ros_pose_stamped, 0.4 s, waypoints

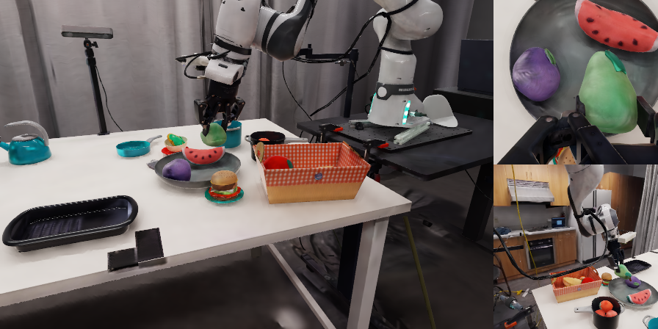R 674 -9 145, 10 -31 -94, -99 -13 -7, 50. Camera 990 777 392, -43 -82 -38, -88 47 0
pose: {position: {x: 0.6739, y: -0.0091, z: 0.1452}, orientation: {x: 0.737, y: -0.655, z: 0.145, w: 0.084}}
gripper: {position: 0.0500}

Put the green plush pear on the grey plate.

pose: {position: {x: 0.6838, y: -0.0138, z: 0.1265}, orientation: {x: 0.745, y: -0.642, z: 0.137, w: 0.116}}
gripper: {position: 0.0094}
